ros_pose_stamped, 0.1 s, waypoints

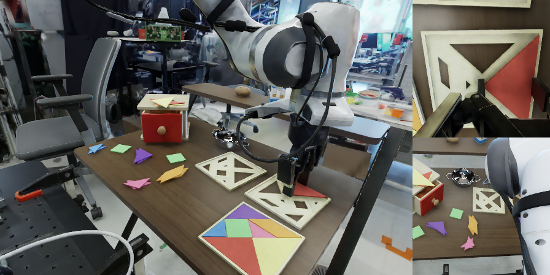R 696 -187 16, 0 0 -100, 100 -4 0, 59. Camera 249 -348 318, 65 64 -41, 71 -70 4
pose: {position: {x: 0.6960, y: -0.1874, z: 0.0162}, orientation: {x: -0.721, y: -0.692, z: 0.001, w: 0.000}}
gripper: {position: 0.0586}

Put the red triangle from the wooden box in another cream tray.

pose: {position: {x: 0.6972, y: -0.1873, z: 0.0158}, orientation: {x: -0.721, y: -0.693, z: 0.002, w: 0.002}}
gripper: {position: 0.0192}
